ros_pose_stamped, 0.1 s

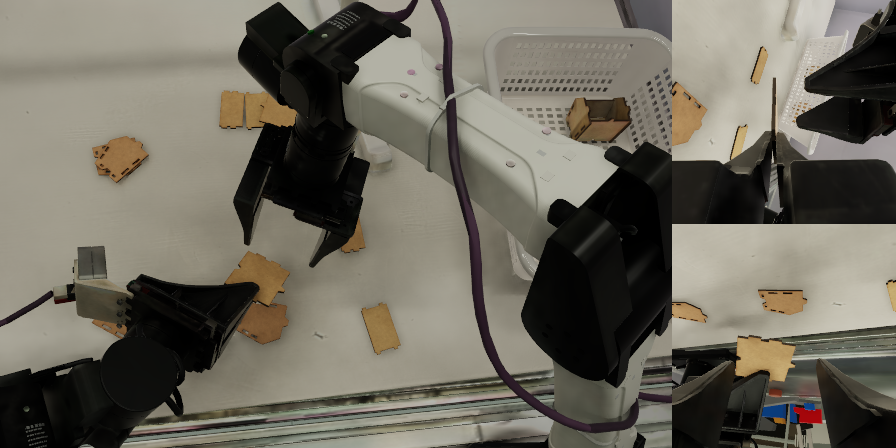R 239 3 114, -19 18 -97, -30 -95 -12, 68. L 187 46 103, 80 -43 -41, 35 -20 91, 3. Camera 21 5 719, 37 -9 -93, -2 -100 9
right_pose: {position: {x: 0.2392, y: 0.0026, z: 0.1143}, orientation: {x: -0.981, y: 0.145, z: 0.106, w: 0.076}}
right_gripper: {position: 0.0685}
left_pose: {position: {x: 0.1869, y: 0.0459, z: 0.1031}, orientation: {x: 0.722, y: 0.428, z: 0.282, w: 0.466}}
left_gripper: {position: 0.0025}

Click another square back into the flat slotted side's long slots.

right_pose: {position: {x: 0.2371, y: 0.0249, z: 0.1240}, orientation: {x: -0.984, y: 0.040, z: 0.037, w: 0.171}}
right_gripper: {position: 0.0686}
left_pose: {position: {x: 0.1685, y: 0.0799, z: 0.0836}, orientation: {x: 0.801, y: 0.430, z: 0.211, w: 0.359}}
left_gripper: {position: 0.0000}
